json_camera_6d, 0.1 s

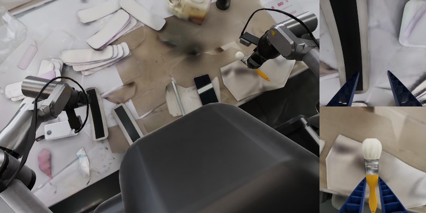R 404 -184 881, 0 17 99, 67 -73 12, 23. L -345 -12 882, -1 16 99, -96 26 -5, 57. Camera 905, 0 -17 -99
{"right": {"position": [0.404, -0.184, 0.881], "rotation": [-0.740, -0.662, 0.116, 0.673, -0.730, 0.124], "gripper": 0.023}, "left": {"position": [-0.345, -0.012, 0.882], "rotation": [0.264, 0.952, -0.156, -0.964, 0.260, -0.050], "gripper": 0.057}}

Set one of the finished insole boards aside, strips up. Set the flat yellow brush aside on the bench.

{"right": {"position": [0.404, -0.184, 0.881], "rotation": [-0.741, -0.661, 0.117, 0.671, -0.731, 0.123], "gripper": 0.000}, "left": {"position": [-0.345, -0.012, 0.882], "rotation": [0.263, 0.952, -0.157, -0.965, 0.258, -0.050], "gripper": 0.087}}
